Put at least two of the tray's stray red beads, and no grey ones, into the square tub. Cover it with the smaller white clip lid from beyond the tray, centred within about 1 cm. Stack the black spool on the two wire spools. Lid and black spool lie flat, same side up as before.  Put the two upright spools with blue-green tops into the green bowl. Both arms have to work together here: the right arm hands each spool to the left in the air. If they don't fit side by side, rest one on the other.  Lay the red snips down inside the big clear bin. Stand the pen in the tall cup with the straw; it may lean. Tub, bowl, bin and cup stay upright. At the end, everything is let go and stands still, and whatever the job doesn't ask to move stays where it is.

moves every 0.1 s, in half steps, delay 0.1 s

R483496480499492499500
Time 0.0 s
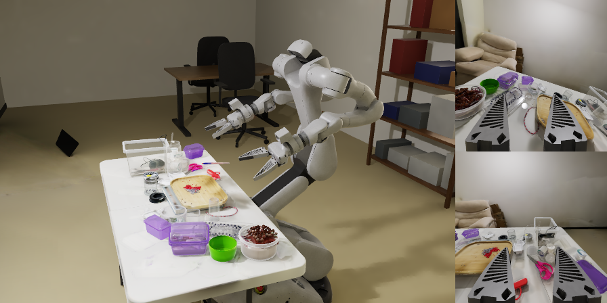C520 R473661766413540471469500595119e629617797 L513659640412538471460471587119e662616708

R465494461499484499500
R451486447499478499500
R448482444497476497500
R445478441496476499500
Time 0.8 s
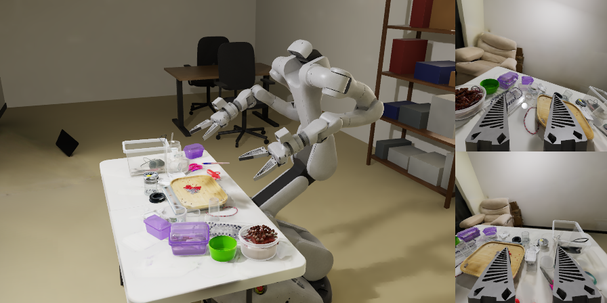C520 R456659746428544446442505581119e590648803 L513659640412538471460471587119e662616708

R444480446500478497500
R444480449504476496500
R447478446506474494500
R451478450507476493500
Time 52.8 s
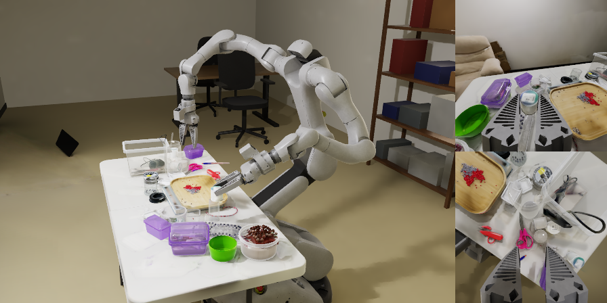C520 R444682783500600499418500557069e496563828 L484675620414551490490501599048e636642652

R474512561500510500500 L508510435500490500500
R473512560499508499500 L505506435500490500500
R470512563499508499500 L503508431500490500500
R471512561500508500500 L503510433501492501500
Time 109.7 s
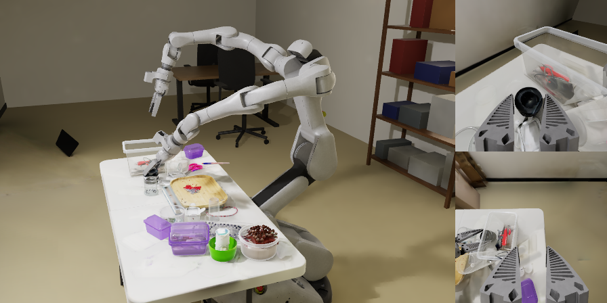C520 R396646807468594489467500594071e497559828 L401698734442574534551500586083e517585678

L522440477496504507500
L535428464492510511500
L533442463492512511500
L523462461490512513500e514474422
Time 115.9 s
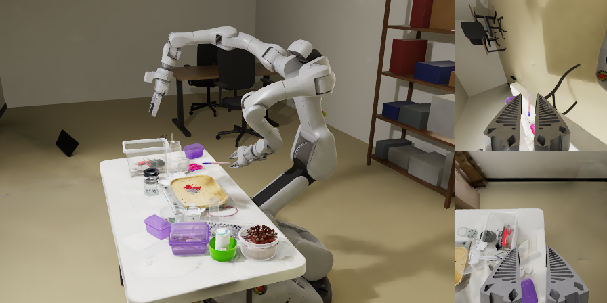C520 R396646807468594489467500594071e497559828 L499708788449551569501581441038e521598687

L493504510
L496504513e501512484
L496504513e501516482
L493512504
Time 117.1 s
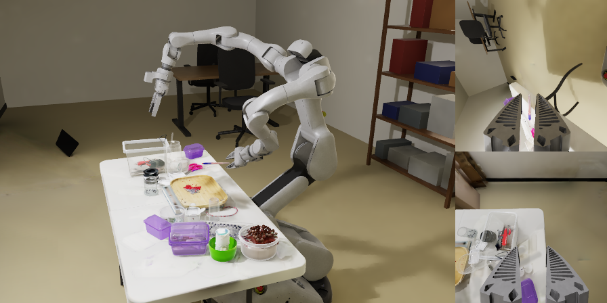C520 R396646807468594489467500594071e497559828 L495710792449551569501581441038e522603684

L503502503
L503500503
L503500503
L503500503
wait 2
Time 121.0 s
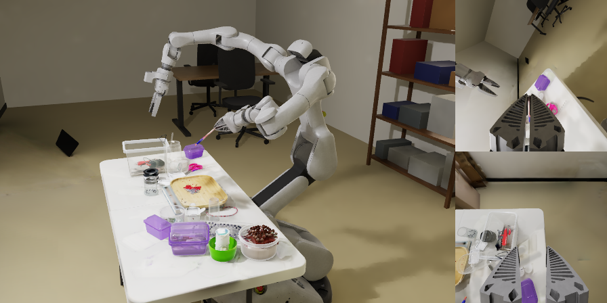C520 R396646807468594489467500594071e497559828 L477652774438542566560580506006e533602637

L459470474519480477500e532540481
L459476471519480477500
L457476472519480477500
L456478474518482476500
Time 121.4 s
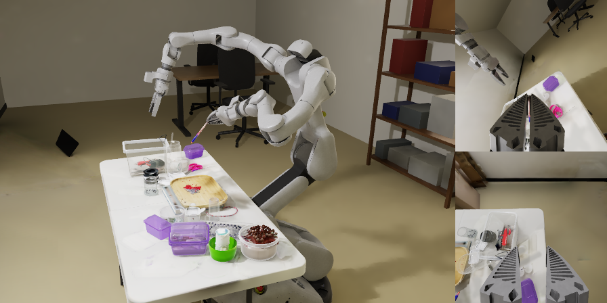C520 R396646807468594489467500594071e497559828 L467642768434541563568568527006e538609633

L456476477518482479500
L454474478518482479500
L456474479519482477500
L453474479521480478500
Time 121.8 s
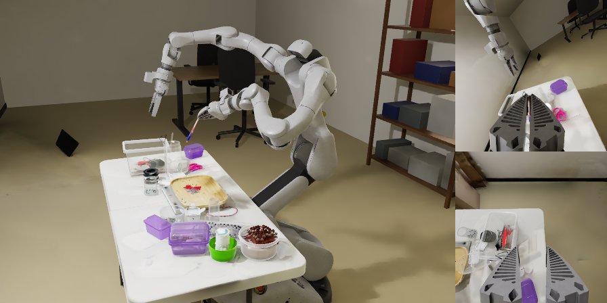C520 R396646807468594489467500594071e497559828 L456635762432542560573553544006e540614635

L452476481521480478500
L447484485521482476500e489516531
L442488485521480476500e485510533
L436492483521480478500
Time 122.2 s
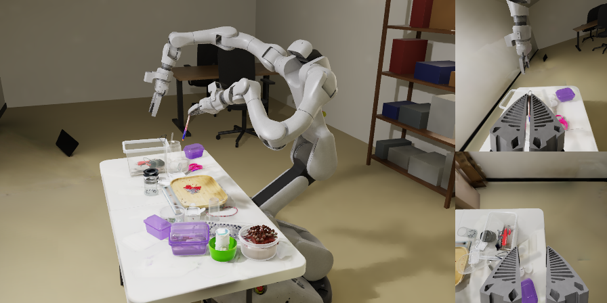C520 R396646807468594489467500594071e497559828 L444630757430544557571533562006e539619641

L438498487521480478500
L466506495511488486500
L473508502510492487500e487490507
L465506496513490487500e487482502
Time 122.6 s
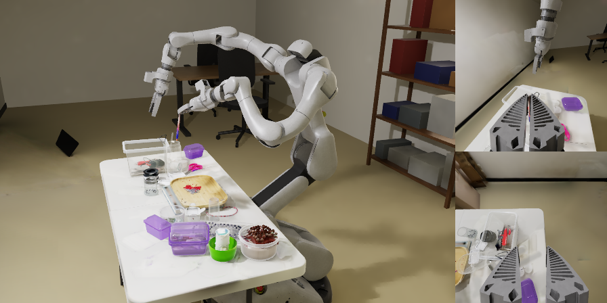C520 R396646807468594489467500594071e497559828 L436631755430546555568518571006e537620646

L453498488513488490500
L476498496508494494500
L483498500506496494500
L480500500507494493500e487478496
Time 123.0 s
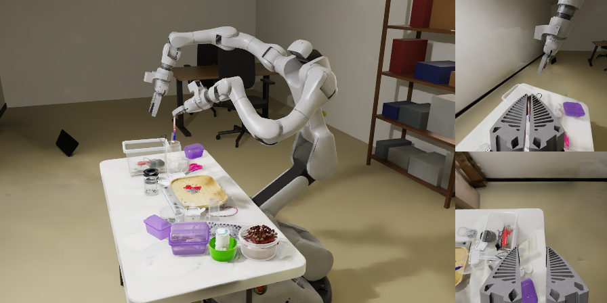C520 R396646807468594489467500594071e497559828 L429631753429546553564510576006e535618647

L479500499507494493500e489474492
L477496492504494496500
L484498493503496497500
L487498499506496497500
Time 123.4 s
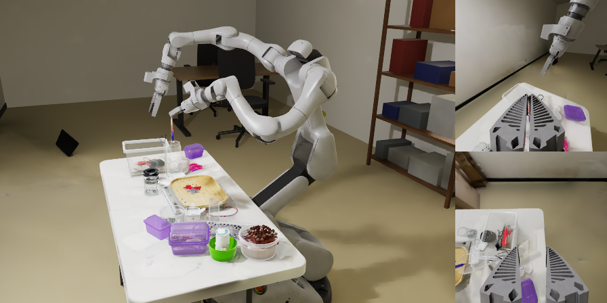C520 R396646807468594489467500594071e497559828 L425631752429547552561505579006e533615646

L489498500506496497500e494482492
L490500502504498496500e491476489
L484498490503496497500
L491498494
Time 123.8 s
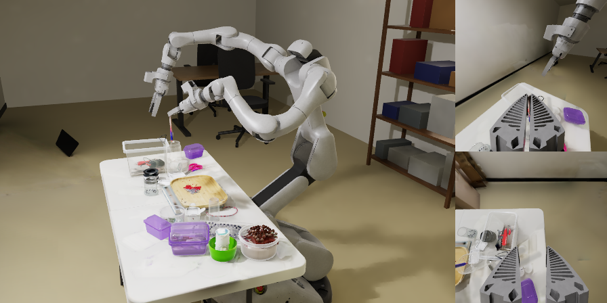C520 R396646807468594489467500594071e497559828 L423631752429548552559501580006e533613646

hold
L501498504
hold
hold
hold
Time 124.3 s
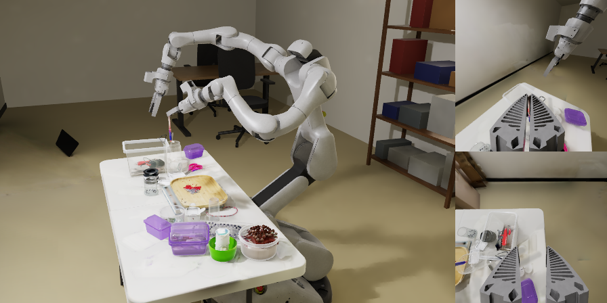C520 R396646807468594489467500594071e497559828 L423631752429547552559501581006e533613646

hold
L500526494
L498554487499500499500
L500572486496500496500
L498574490496500493500
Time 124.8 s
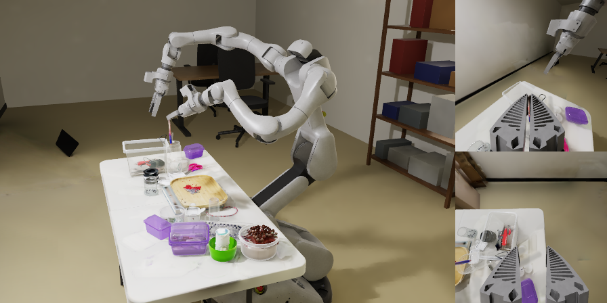C520 R396646807468594489467500594071e497559828 L423639750429549551559501581006e534614645

L500576494493500490500
L500578494493500490500
L500572500493500490500
L500544500494500494500
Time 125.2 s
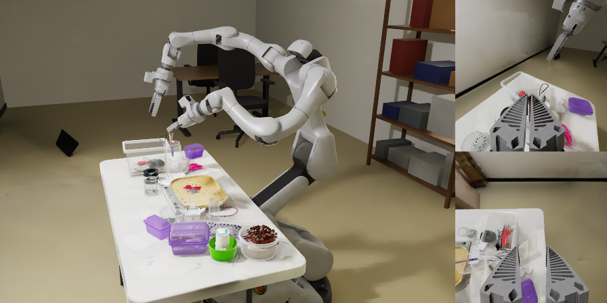C520 R396646807468594489467500594071e497559828 L422654749433556549559500581006e534615646

L501534501496502496500
L501538501496502496500
L500536500496500496500
L499526501
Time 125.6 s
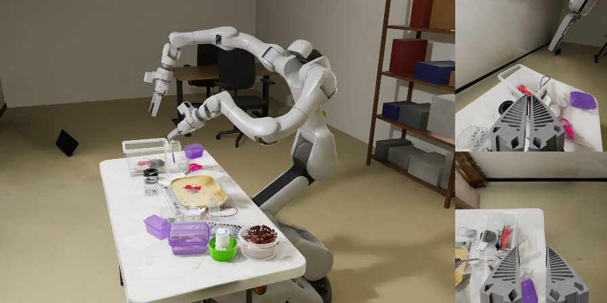C520 R396646807468594489467500594071e497559828 L423662749435559547559501581006e533616647

L499518501
L501516501499500499500
L501518501499500496500
L501518501
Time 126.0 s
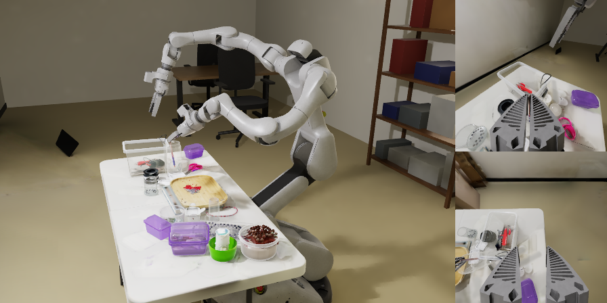C520 R396646807468594489467500594071e497559828 L422664749435560547559500581006e533616648

L503518500
L503514500499502499500
L500514500
L500514497497500497500
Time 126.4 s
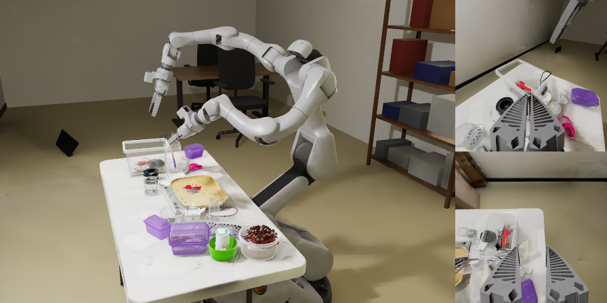C520 R396646807468594489467500594071e497559828 L423668750436561547559500581006e533616649

L499506499
hold
hold
hold
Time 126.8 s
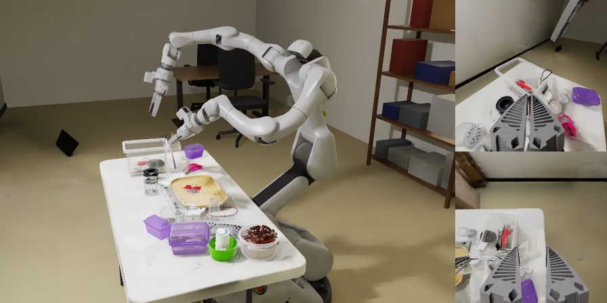C520 R396646807468594489467500594071e497559828 L423668750437562546559500581006e532616649

hold
hold
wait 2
L500500500499500501514
L500500500500500500508
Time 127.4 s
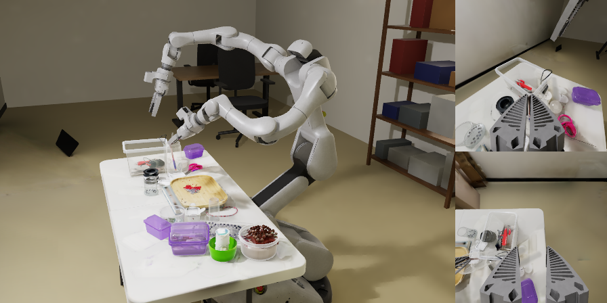C520 R396646807468594489467500594071e497559828 L422668749437562546559500581009e532616649

hold
hold
L504482499
L506466497
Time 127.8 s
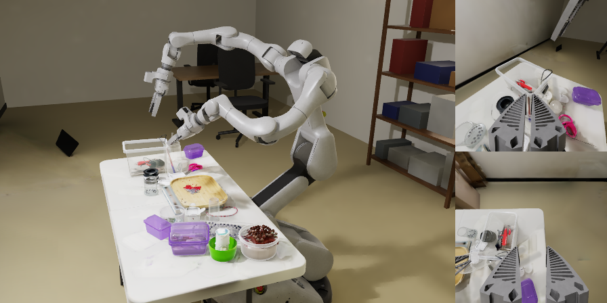C520 R396646807468594489467500594071e497559828 L423668749437563546559500581014e532615649

L515446479499496499500
L526436464497490494500
L537458453494486489509
L546490450493484485509e504508501
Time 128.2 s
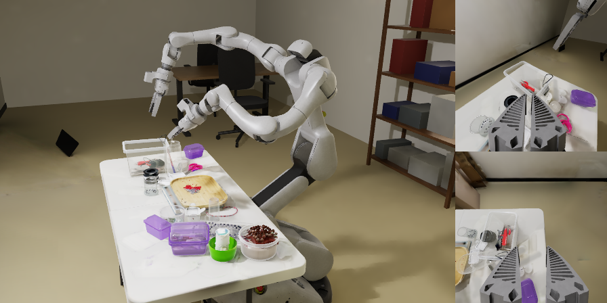C520 R396646807468594489467500594071e497559828 L427656741436566540553499585017e533615648

L546502447493484485506e503502497
L534494436493482487508
L536492434494480486508
L521482418493476487505e483278397
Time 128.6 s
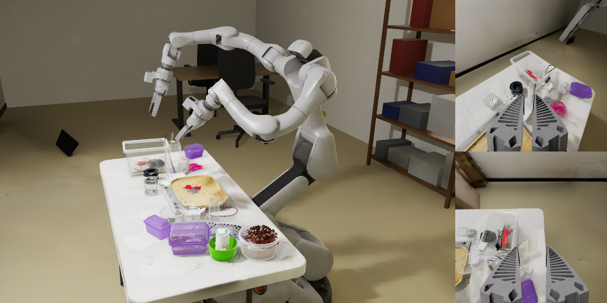C520 R396646807468594489467500594071e497559828 L440659736444576533546496589027e532604643

L501460387491468492508e496274424
L497446394491470494508
L502448421493478496505
L501466453496486499500
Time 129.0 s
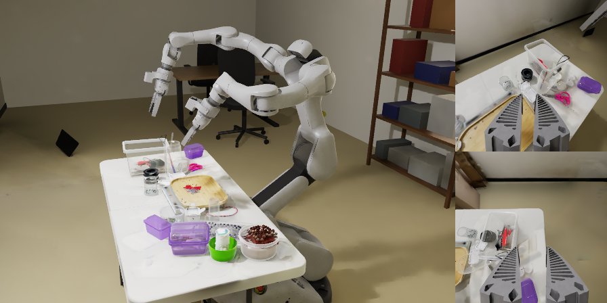C520 R396646807468594489467500594071e497559828 L446657718447583518530498595035e531572632

L501474465497488500508e511432500
L511486466497488494507e511438503
L507480470499490496500
L505484474499492499500
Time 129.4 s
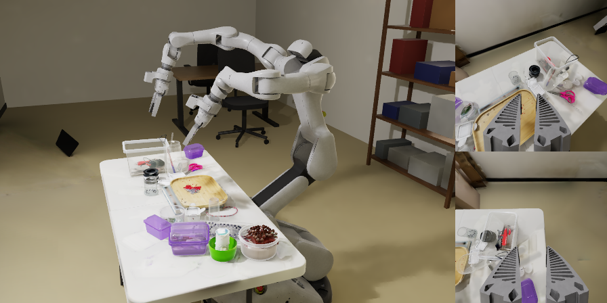C520 R396646807468594489467500594071e497559828 L448654712449585513523499597041e533559632

L508494477497494497500e510460504
L504492482499494499500e509456508
L500486489500496500500
L503490491500496500500
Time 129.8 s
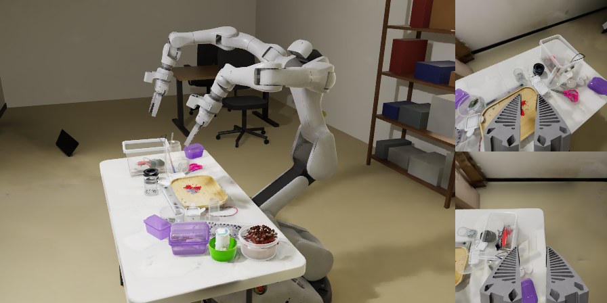C520 R396646807468594489467500594071e497559828 L449653708450586510519500598041e534553633

L505496489500496497500e506464511
L505498486e507456515
L496484493499496501500
L499490499
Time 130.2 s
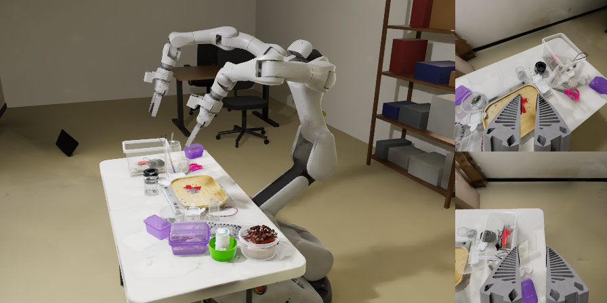C520 R396646807468594489467500594071e497559828 L451653706451587508517500599041e536548634

hold
hold
hold
hold
hold
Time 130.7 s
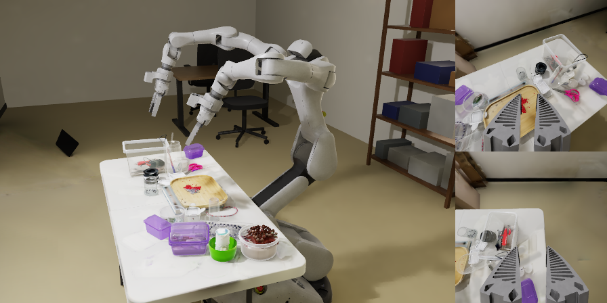C520 R396646807468594489467500594071e497559828 L451652706451587508516500599041e536547634

hold
hold
hold
hold
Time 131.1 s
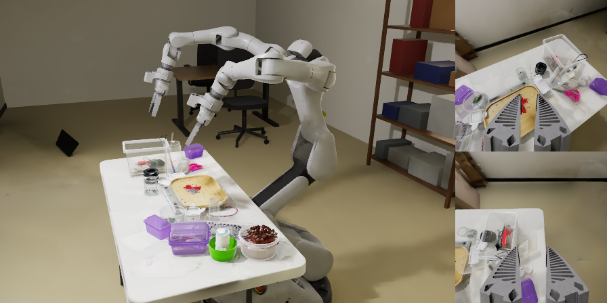C520 R396646807468594489467500594071e497559828 L451652706451587508516500599041e536547634

hold
hold
hold
hold
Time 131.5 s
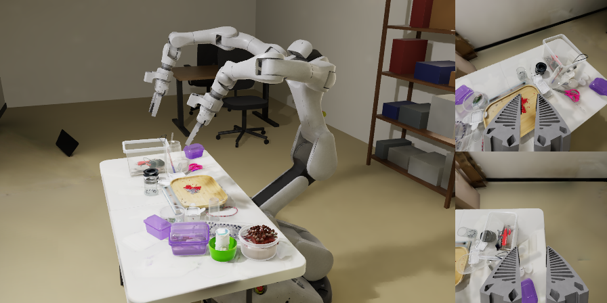C520 R396646807468594489467500594071e497559828 L451652706451587508516500599041e536547634

done
